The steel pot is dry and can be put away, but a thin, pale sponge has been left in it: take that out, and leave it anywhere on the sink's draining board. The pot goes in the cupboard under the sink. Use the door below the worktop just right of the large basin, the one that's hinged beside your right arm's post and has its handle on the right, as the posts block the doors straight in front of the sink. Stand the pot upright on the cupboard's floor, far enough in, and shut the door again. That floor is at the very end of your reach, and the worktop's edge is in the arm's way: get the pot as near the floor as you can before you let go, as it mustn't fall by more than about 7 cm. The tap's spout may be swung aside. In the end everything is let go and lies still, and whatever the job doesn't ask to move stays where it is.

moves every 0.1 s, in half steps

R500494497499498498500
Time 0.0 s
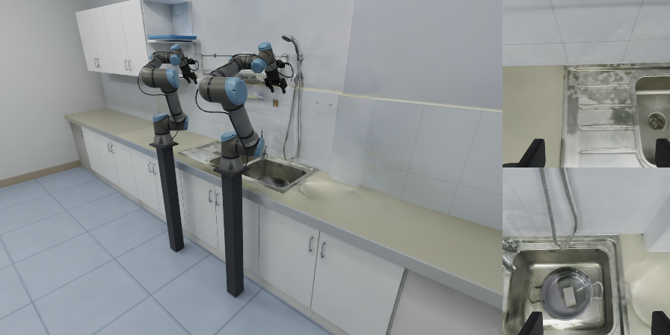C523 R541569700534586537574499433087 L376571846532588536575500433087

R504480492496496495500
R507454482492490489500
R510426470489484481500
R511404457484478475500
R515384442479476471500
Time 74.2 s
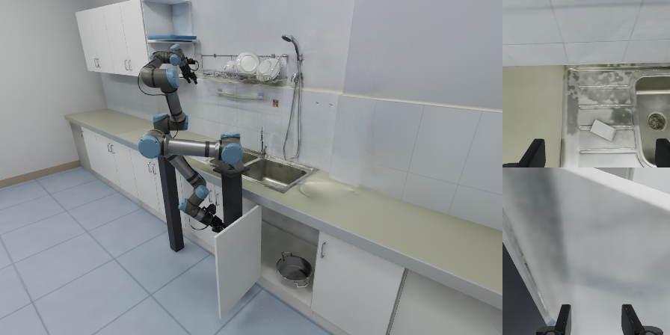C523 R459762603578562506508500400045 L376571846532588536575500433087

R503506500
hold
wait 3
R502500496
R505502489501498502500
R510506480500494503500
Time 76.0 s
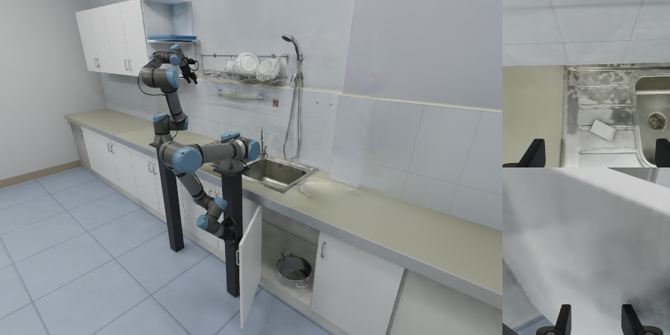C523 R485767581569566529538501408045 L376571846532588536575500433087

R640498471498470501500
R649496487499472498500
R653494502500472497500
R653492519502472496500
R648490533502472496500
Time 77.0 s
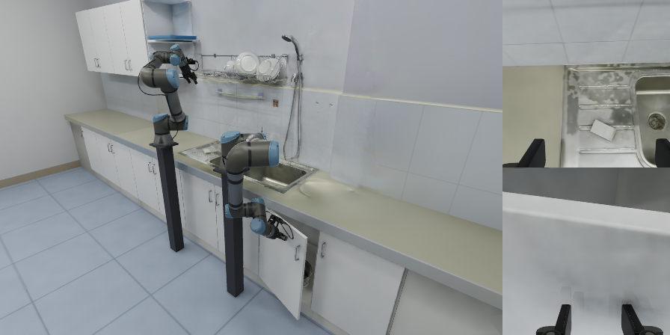C523 R547763591554563557573500431045 L376571846532588536575500433087

R557490540503488498500
R535494524502494499500
R516496508
R506498501
hold
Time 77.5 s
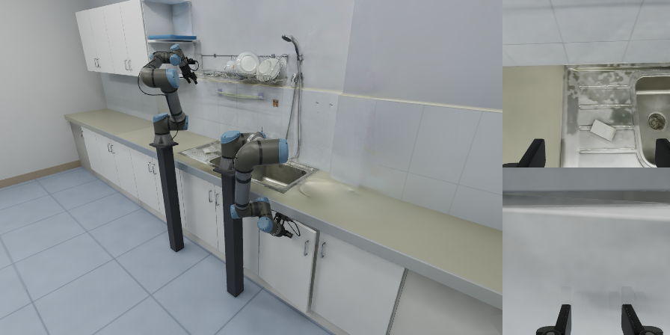C523 R553762596552562559575500434045 L376571846532588536575500433087

hold
hold
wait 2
R506500505500498500500
R514500512500496500500
R518500514500494500500
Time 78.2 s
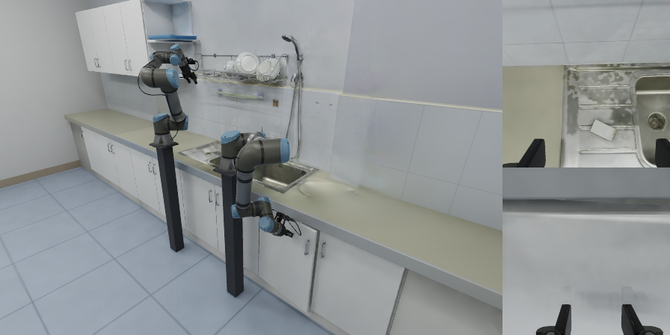C523 R555762597551562560576500435045 L376571846532588536575500433087

R517500513
R514500512500496500500
R514500512
R510502510500496500500
R510502507
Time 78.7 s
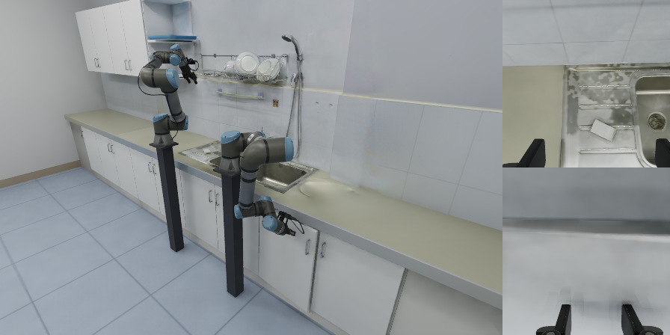C523 R558762600549562561578500437045 L376571846532588536575500433087

R508502507500496500500
R509500508
R508500507
R508500507500498500500
R506500505
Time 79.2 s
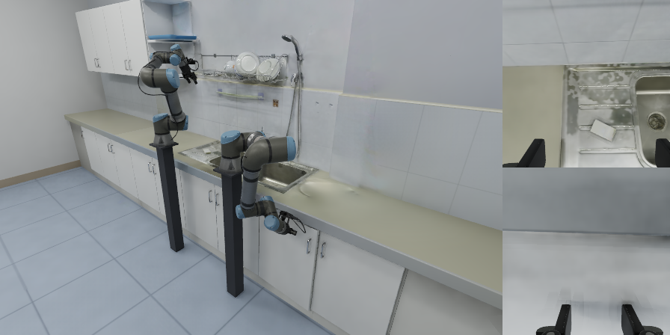C523 R560762601548562562579500439045 L376571846532588536575500433087

R506500505
R505500504500498500500
R505500504
R505502504
R504502502
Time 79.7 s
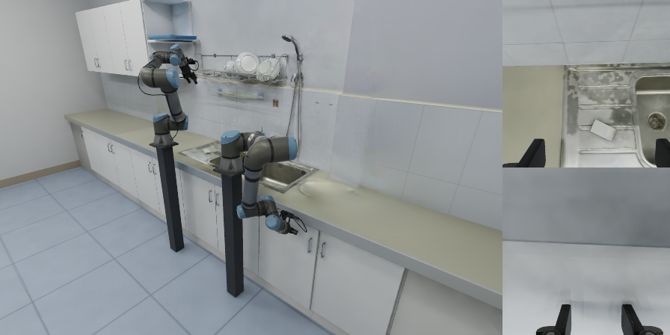C523 R561762602547562563580500440045 L376571846532588536575500433087

R504500502
R504500505500498500500
R504500505
R505502504
R504502502
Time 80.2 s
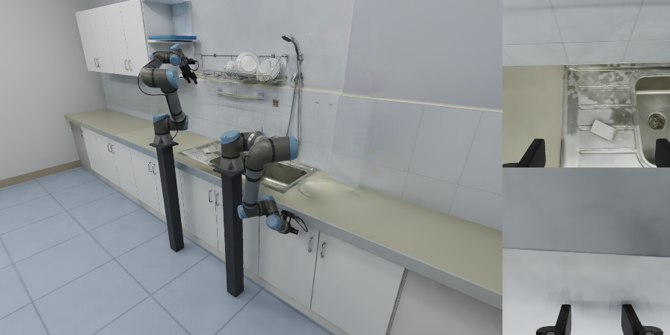C523 R562762603547562563580500441045 L376571846532588536575500433087

R505500504500498500500
R504500505
R504500505
hold
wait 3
R499492486
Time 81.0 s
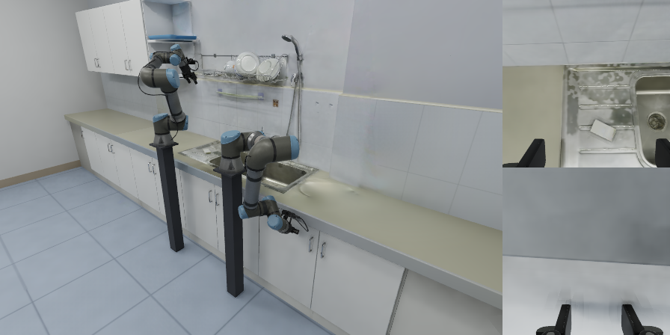C523 R562762604546562564581500441045 L376571846532588536575500433087

R495470446
R486438396
R473408361
R463394358
R460398378
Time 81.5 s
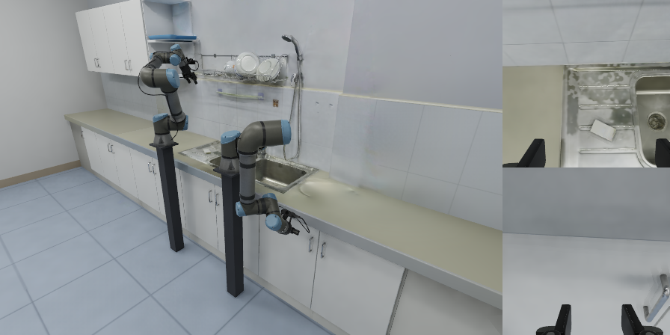C523 R557746580546562564581500441045 L376571846532588536575500433087

R470426418
R484464462
R495490489
hold
hold
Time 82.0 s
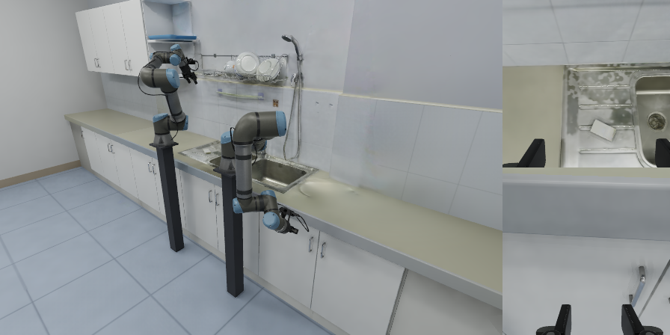C523 R555738573546562564581500441045 L376571846532588536575500433087

hold
hold
hold
hold
hold
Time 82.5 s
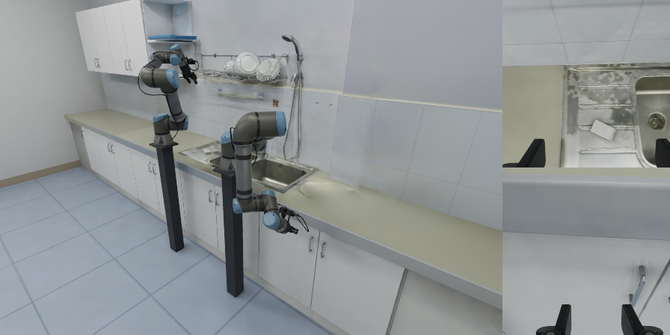C523 R554739573546562564581500441045 L376571846532588536575500433087

hold
hold
hold
hold
hold
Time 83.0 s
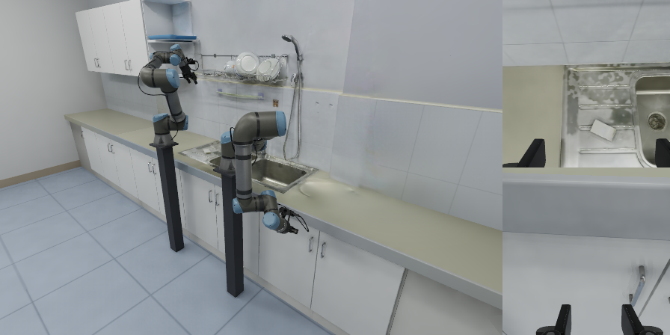C523 R554739573546562564581500441045 L376571846532588536575500433087

done
